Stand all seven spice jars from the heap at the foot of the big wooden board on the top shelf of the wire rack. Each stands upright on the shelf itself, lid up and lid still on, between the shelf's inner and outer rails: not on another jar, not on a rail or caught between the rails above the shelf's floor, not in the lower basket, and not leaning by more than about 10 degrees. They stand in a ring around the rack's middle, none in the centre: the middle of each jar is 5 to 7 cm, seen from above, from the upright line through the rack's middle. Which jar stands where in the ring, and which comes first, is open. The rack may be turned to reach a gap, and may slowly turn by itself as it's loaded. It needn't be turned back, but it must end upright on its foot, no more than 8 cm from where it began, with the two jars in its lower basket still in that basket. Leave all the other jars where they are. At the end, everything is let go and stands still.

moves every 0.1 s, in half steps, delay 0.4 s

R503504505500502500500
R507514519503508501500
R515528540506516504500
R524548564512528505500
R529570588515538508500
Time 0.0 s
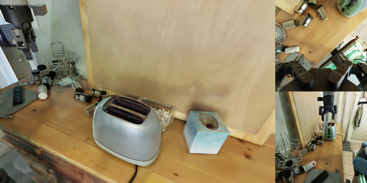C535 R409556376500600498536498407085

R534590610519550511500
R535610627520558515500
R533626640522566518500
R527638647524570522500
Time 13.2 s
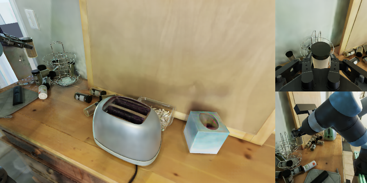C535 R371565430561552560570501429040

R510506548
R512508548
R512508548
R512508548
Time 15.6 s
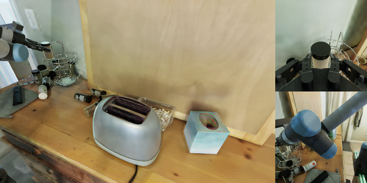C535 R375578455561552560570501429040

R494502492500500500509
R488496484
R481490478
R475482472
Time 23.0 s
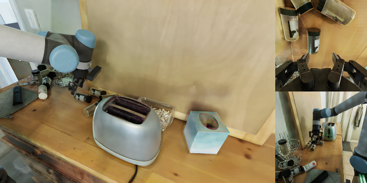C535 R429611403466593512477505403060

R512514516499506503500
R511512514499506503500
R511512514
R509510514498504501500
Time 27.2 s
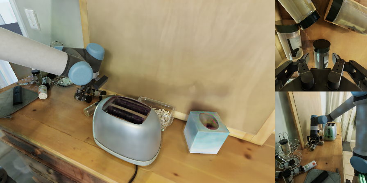C535 R433626409465593513468501405060

R496508497499500503460
R496506497499500503460
R496504497
R498504496498500501460
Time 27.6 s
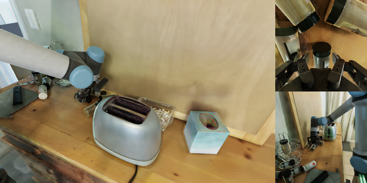C535 R433629409465593513468501405060

R498502496498500501460
R498502496498500501460
R498502496498500501460
R498502496
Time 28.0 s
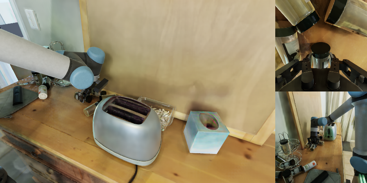C535 R433629409465593513468500405040

R499502498
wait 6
R499492498
R499480498
R499470498
R501460497
R502454499
R502450499
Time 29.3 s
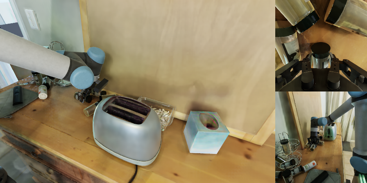C535 R433629409464593512468500405040

R502450499
R501448497
R501450493507492492490
R500450491514486487490
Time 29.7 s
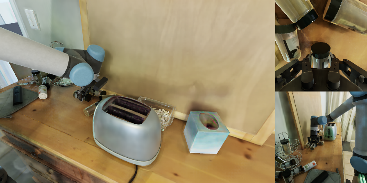C535 R433626409464592511468499405040

R498452487521476479490
R496456482526468472490
R494458478529464468490
R493460477531460467490
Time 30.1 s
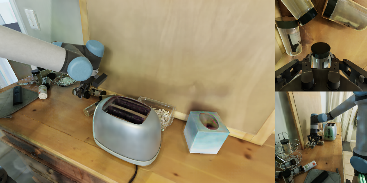C535 R432621408464593512469500405040

R492462475533460466490
R491464473533458466490
R490464474534458465490
R490464474533458464490
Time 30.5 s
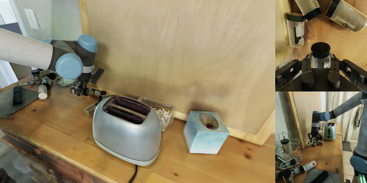C535 R432616406471594517481512403040

R492472479526468472490
R495478485517478481490
R498486492510488488490
R500492496505494493490
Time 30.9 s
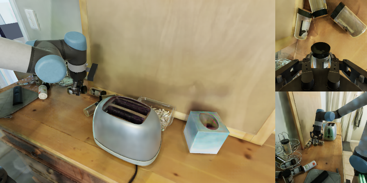C535 R430611403481594527503528404040

R501494497
R502496499
R502496499
hold
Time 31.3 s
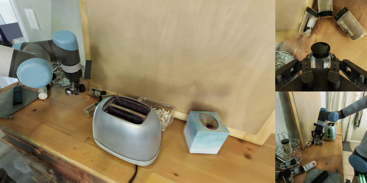C535 R430609401486594532513534407040

hold
hold
hold
hold
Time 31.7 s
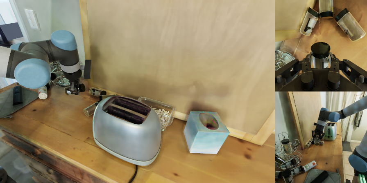C535 R430609401487594533515534407040

R496496506502496499490
R487482524511486495490
R472460552523468484490
R451430582541448474490
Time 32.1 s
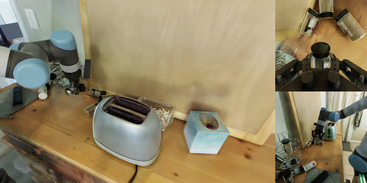C535 R430608401487594533515535407040

R426400607556426459490
R398374623569410449490
R371350627578398440490
R348334623585390432490
R332326608585390428490
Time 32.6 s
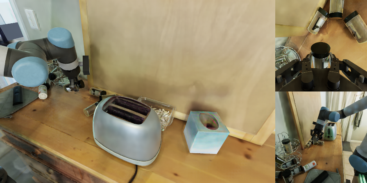C535 R426603408488590541530543415040

R366366576566416443490
R364370559563422443490
R370382543557430448490
R377392531554436451490
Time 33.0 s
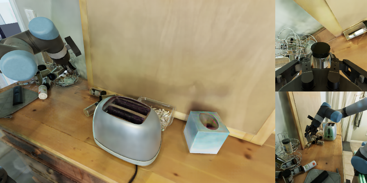C535 R414588421488578561566552447040

R397412521543448461490
R428440513530466474490
R454464507519480484490
R475482503509490491490
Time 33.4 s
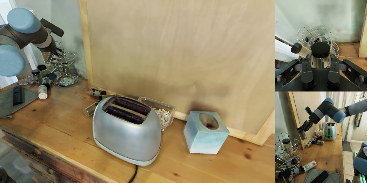C535 R397571430481563575590542488040

R487492502505494496490
R492496502
R496498500
R496500500
